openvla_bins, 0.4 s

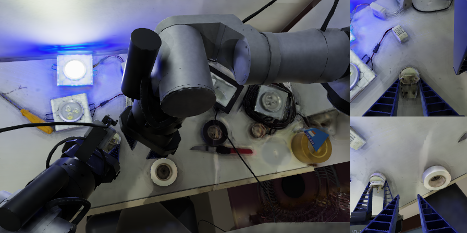R -74 76 544, -27 45 85, 85 52 0, 36. L -155 61 594, 22 -37 90, 84 55 2, 36. Camera 623, 17 -23 -96

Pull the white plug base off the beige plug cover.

106 106 131 102 106 127 92 128 128 128 128 128 128 0
